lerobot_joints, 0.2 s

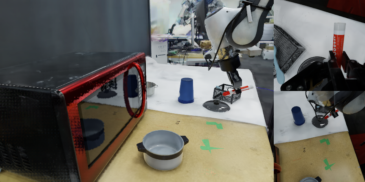R joints -16 35 -6 -121 -31 142 -25, 458 -257 111, -28 -31 -91, -51 85 -13, 17. Camera 316 577 394, 61 -71 -35, -77 -64 -4
{"j1.pos": -16.0, "j2.pos": 34.9, "j3.pos": -6.0, "j4.pos": -120.5, "j5.pos": -31.1, "j6.pos": 141.7, "j7.pos": -24.9, "grip.pos": 19}

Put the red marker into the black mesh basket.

{"j1.pos": -13.8, "j2.pos": 37.6, "j3.pos": -8.6, "j4.pos": -115.0, "j5.pos": -39.2, "j6.pos": 137.7, "j7.pos": -30.7, "grip.pos": 0}
